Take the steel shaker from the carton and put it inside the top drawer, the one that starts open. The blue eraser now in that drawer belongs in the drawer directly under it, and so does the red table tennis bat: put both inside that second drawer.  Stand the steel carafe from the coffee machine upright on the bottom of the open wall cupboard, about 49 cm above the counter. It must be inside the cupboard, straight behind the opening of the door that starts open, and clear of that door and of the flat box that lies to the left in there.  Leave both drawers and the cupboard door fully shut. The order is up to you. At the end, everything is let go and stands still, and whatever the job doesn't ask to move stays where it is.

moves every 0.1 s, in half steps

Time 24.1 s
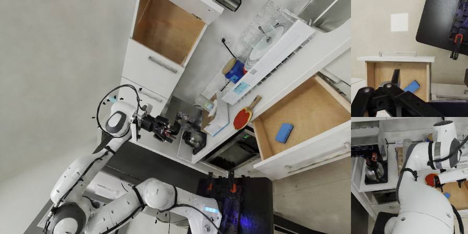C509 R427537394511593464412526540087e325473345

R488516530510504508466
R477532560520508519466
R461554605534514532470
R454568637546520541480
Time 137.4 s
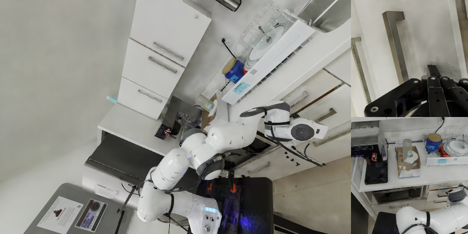C509 R510697439512566574548430553000e435562371

R541514511503506497500
R539512510505506498500
R537510509505506498500
R537510511505506498500
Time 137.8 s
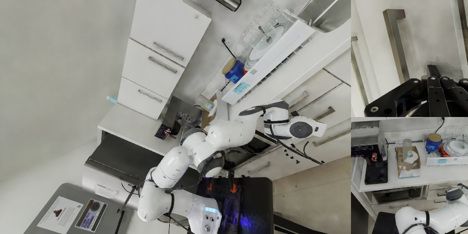C509 R512698442513566574548431554000e435563375

R537510511505504498500
R538508514505504498500
R536508508505504498500e490532535
R533508503505504498500e491530531
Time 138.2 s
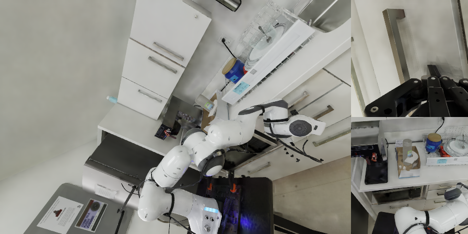C509 R513698444513566574549430553000e434564377

R530508500503504497500
R528506496503504497500
R526504496505504498500
R526504496505504498500
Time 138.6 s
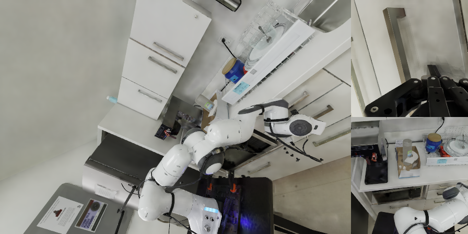C509 R514698444513566574549431553000e434565379

R526504496504504495500
R526502494
R526496494
R524492495
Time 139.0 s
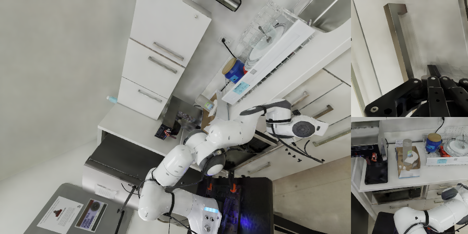C509 R515700444514565575550430551000e433568380

R519490497
R512492498
R508492501
R506492502
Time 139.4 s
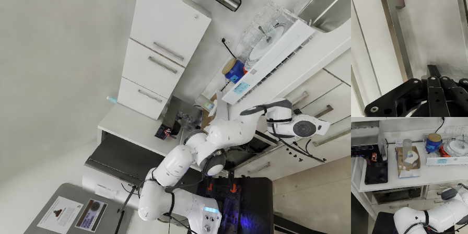C509 R517699443515564575549429551000e433568380

R503494503
R503494503
R503494503
R503494503
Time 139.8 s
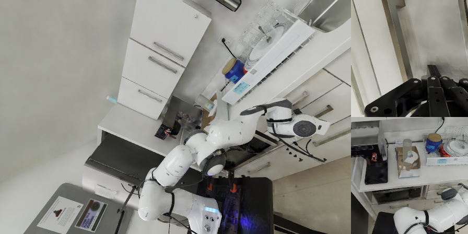C509 R517699443515564575549429551000e433568380

R503494503
R503494503
R503494503
R503494503
R503494503
R503494503
R499476482
R494458463
R486434436498498499500
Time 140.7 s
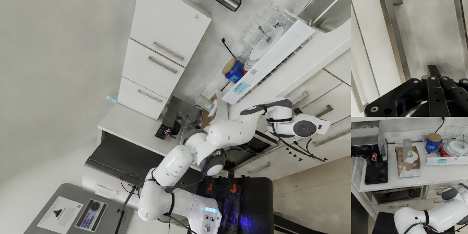C509 R518697442517564575548428550000e434566378

R469418413
R445404388487494501500
R421394372478490500500
R405394369472490499500
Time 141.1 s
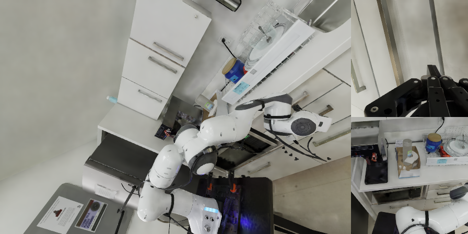C509 R520683431519565574544427552000e436550370

R396396374470488500500
R398414392473490502540
R401434409477490503540
R416464430481494505540
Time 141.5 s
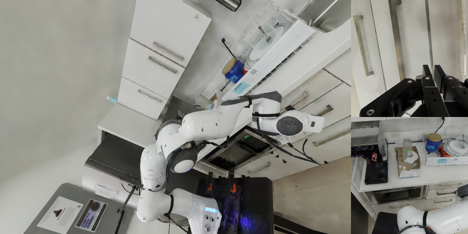C509 R514669420518570569540430560017e436531363

R429488447485496505540
R442504458487498505540
R450510464490498504540e494472498
R458512465490498504540
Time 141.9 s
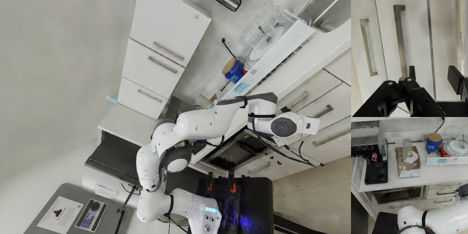C509 R510668418517571568539432562054e435526362

R463510463490498504538
R467508469492498503529
R475504481495498502519
R485502494497500503510
